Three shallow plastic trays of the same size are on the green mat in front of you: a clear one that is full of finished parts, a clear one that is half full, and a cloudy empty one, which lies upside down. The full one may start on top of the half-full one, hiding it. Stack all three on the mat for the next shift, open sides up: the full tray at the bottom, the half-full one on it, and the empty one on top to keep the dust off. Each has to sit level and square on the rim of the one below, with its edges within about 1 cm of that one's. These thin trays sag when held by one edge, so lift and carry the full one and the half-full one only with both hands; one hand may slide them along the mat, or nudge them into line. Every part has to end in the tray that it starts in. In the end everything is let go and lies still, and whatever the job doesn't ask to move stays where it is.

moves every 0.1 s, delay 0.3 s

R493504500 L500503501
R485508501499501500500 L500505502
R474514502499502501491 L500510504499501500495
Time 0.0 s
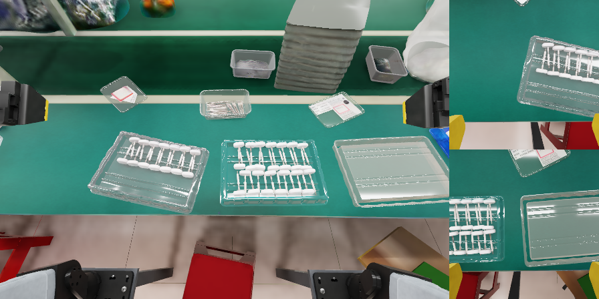C560 R587565306501589545600499499093 L407563307499590544600502497093

R467514503501504500492 L500513506500502500495
R466513503503506500500 L500514507
R467511504504508500493 L500516509501503501493
R468510505505509500493 L501516511502503501493
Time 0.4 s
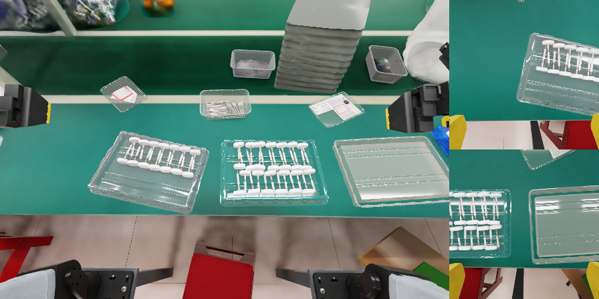C560 R579571306499592540600500502085 L407566307500591542600502497089

R468511506505510501500 L501517512502504501500
R479506506505509501500 L501512510502503501500
R479506506505509501493 L501512511502504501494
R475509507504509501493 L502515512502505501494
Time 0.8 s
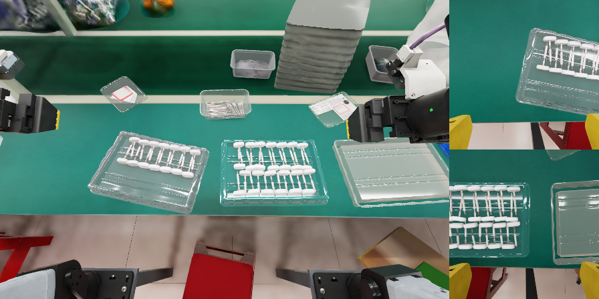C560 R565578306499593538600500501079 L407573308500592540600501496082

R466515507503507500500 L502521512501505501500
R475513507502507500500 L503517511501505501500
R476514509502508500493 L503516512501505500493
R474515509502509500493 L503518514502505500493
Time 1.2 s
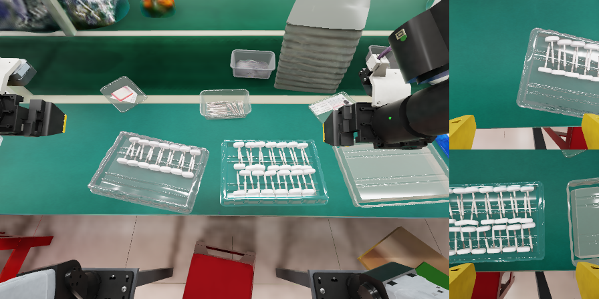C560 R556582305499592539600501498072 L407578310501592539600502495077

R465518508501507500500 L503523514501505500500
R474515507501507500500 L504519512501505500500
R475515508502507501493 L504517513501505500493
R473515507502508501493 L504518513501505500493
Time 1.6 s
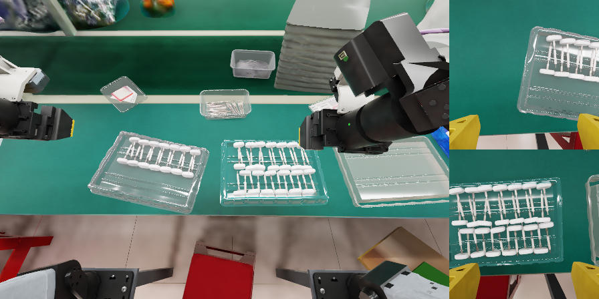C560 R545587306500593537600502495066 L407584312501593538600502492070

R465519507502506500500 L504523513500505500500
R473516507501506500500 L504519511500505499500
R473515508502506500494 L505519512501505499493
R472513508502507501494 L505519512501505500493
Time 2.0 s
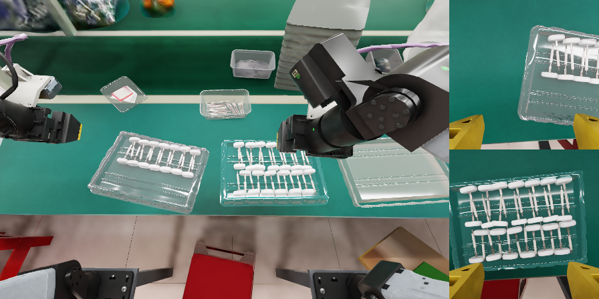C560 R536593307501593536600502492059 L407590314501593537599502490064

R463516508502506501500 L505524512500506499500
R470510508503505501500 L505519511500505499500
R469507510504506502493 L505519511500505499493
R467506511504506502493 L505519512501505499493
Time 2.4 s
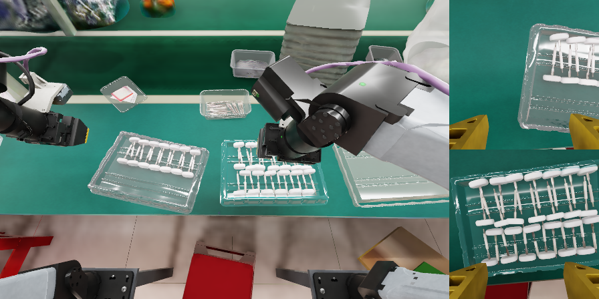C560 R526601306502595532599501489053 L407596317502594535599502488057

R460509512504506502500 L505524512500506499500
R468509510503505501500 L506520510500505499500
R470509508503505501493 L506520510500505499493
R468509509503505501493 L506520511501505499493
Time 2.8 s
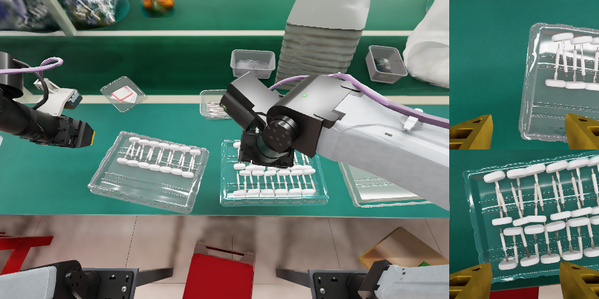C560 R516606308502595532599502487047 L407602319503594534599502485051

R460512509503505502500 L506524512500506499500
R468510508502504501500 L506520509500505499500
R470512507502505501494 L506520510500505499494
R468512507502505501494 L506519510500505499494
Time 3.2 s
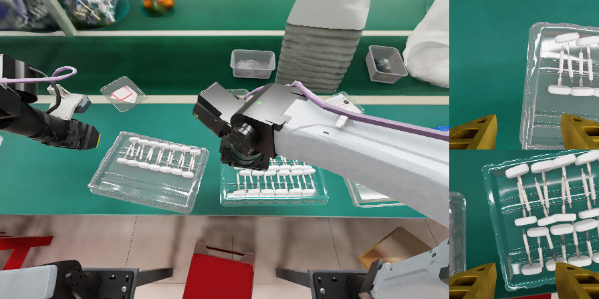C560 R506611309502595531599503484040 L407609321503595533599502483044

R461515507502505501500 L506523511500506499500
R469513505502504500500 L506520507499505499500
R474514504501504500500 L506517506500505498500
R479512505501504500500 L506513506500504498500
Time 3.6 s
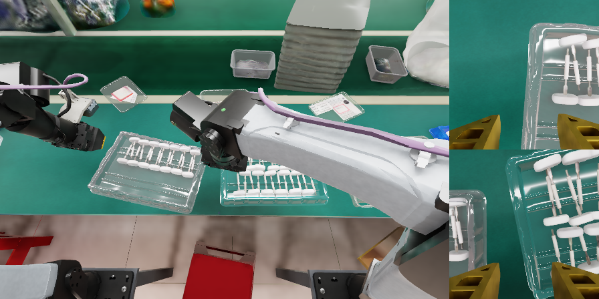C560 R495616310501595530598505481035 L407614324504595531598503481039

R478512506501503500500 L506513506500504498500
R479513503 L506513504500504499500
R482512501501502499500 L507511503499504499500
R486508501 L507509502499504499500
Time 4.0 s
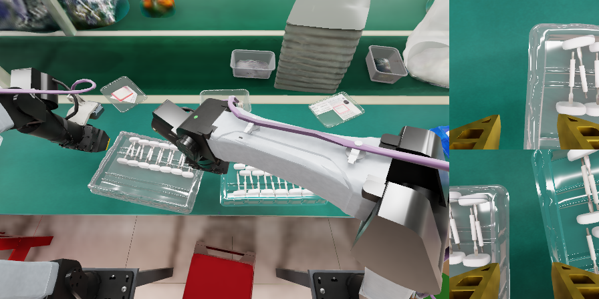C560 R487621311501595530598506479035 L407618325504595531598502479039

R489506501 L506508502499504498494
R490505502 L505507502500503498494
R491506502501502499500 L505507502500503498500
R491507502 L505508502500503498500
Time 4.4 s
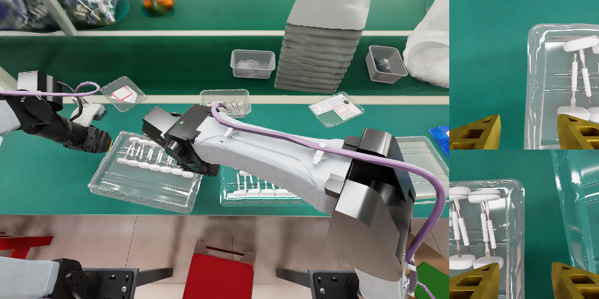C560 R483624311501596529597506478035 L407620326505595530597502478036

R491508501 L505509501499503498500
R492507500 L505509500499503499500
R494505500 L505507499499502499500
R497503500 L505506499499502498500
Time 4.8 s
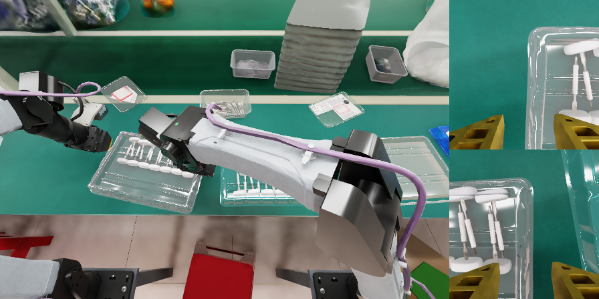C560 R481626311500596529597507477035 L407621327505595531597503477033

R498501501 L505505499499502498500
R498501501 L505505499499502498500
R498501501 L505505499
R500502500 L504504499
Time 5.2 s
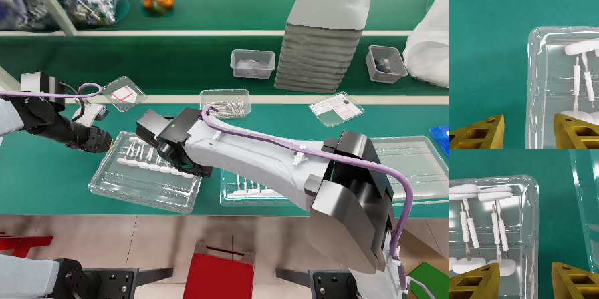C560 R480627311500596529597507477035 L407621327505595531597502477033

R502502499 L503502500
R503502499
R504501500
R503501499
